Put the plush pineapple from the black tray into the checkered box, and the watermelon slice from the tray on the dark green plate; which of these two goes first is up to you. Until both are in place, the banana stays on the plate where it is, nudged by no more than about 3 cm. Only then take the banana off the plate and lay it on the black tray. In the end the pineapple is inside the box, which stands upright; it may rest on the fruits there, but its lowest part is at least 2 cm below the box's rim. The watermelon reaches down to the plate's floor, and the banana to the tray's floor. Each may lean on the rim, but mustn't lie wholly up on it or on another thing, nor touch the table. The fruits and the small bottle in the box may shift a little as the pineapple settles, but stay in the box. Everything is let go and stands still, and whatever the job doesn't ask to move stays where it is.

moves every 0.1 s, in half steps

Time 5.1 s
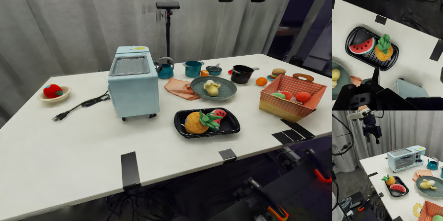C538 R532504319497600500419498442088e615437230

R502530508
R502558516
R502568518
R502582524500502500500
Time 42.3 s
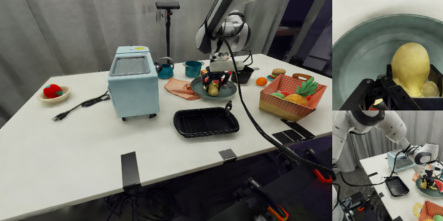C538 R562596409502600500400502501055e569466309

R497434495
R495400489499508502490
R497378478496516501490
R492392450495532497490
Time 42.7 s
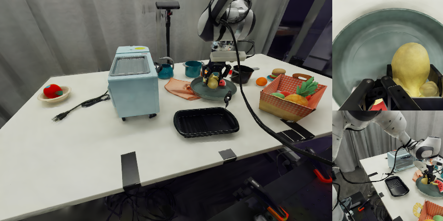C538 R560584411498600502400498505055e571461306

R482414422495542495490
R484452422494534493490
R478484407494536493490
R479502402494542493490
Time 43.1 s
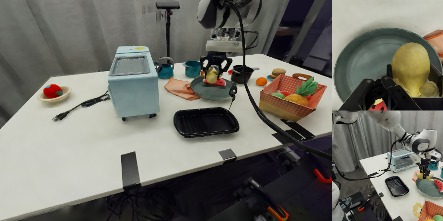C538 R554576403497600501403497522055e573454299

R489508416494536493490
R486508415498538492490
R482506414500542492490
R489502427500536492490
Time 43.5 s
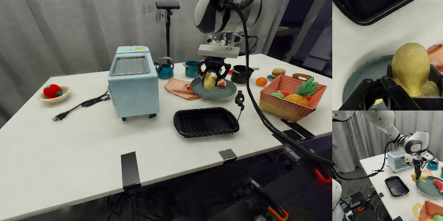C538 R550578392498600499408498540055e572451293

R481500420501538494490
R480500414501542494490
R487500429501536494490
R484500422501538496490
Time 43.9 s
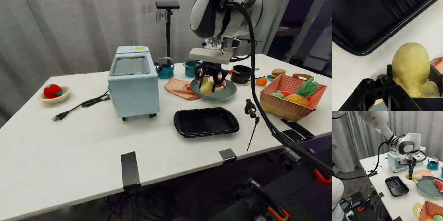C538 R544579382498600499417499555055e572448288

R480502416501542496490
R487500429501536496490
R484502422501538496490
R481502418501542496490
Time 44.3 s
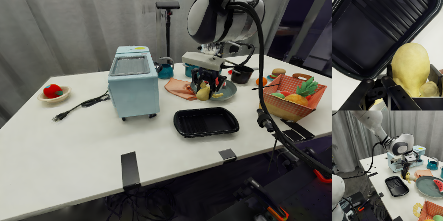C538 R539581372498600499428499570055e572445283

R488500431501536496490
R483500428501538496490
R484500432503538495490
R486500433503536495490
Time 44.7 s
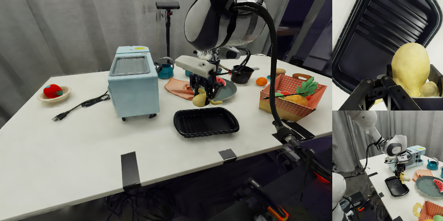C538 R535581364499600499440500580055e573443280

R494498448501526496490
R498498455501522498490
R502496465501520498490
R502496467501520498490
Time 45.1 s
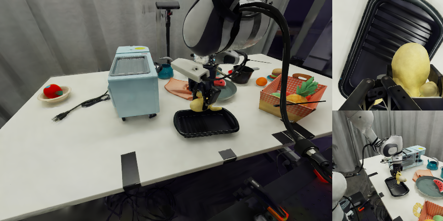C538 R532582358499600499450500586055e574442277

R500496467501518496490
R501496471501516496490
R502496473503514497490
R503498477503514497490
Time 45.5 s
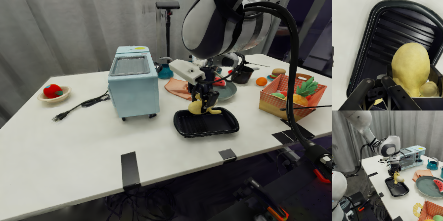C538 R530583354499600499456500590055e575442275

R503498477501514498490
R505496478501512498490
R507496484501508498490
R510494489501506498490
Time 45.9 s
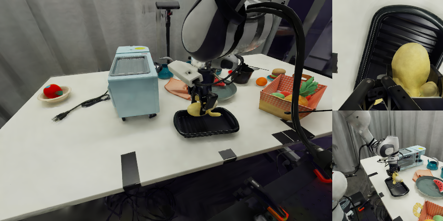C538 R529583351499600499460500592055e575441275

R511494493
R511494493
R511494493
R509496494
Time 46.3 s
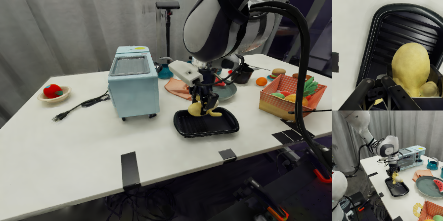C538 R530582351500600500461500592055e576441274

R505496495
hold
hold
hold
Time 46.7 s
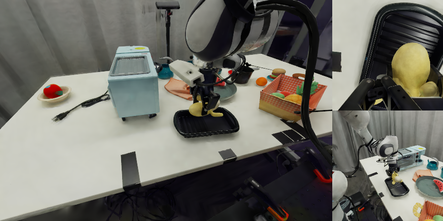C538 R531582350500600500462500592055e577440274

hold
hold
R500524502
R500540502
R500554502
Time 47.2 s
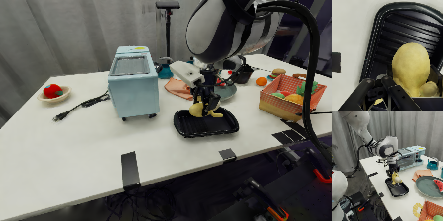C538 R531583350500600500463500593055e576441274

R499554502
R499554506
R500550508
R498544509
